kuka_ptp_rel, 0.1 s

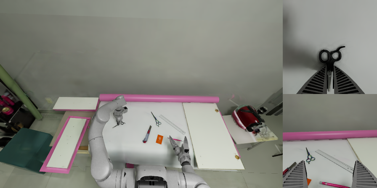R joints -143 4 9 -167 6 -25 6, 359 -260 173, 93 0 -36, -1 -100 -2, 119. L joints -29 25 129 -63 -68 63 -42, 549 279 18, -8 10 -99, -76 -66 0, 14. Camera -101 58 1227, 66 0 -75, 3 -100 2

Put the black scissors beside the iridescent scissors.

L: PTP_REL {A1 -1.50, A2 0.27, A3 0.21, A4 -1.00, A5 0.06, A6 0.56, A7 -0.75}
L: GRIP(0.0)
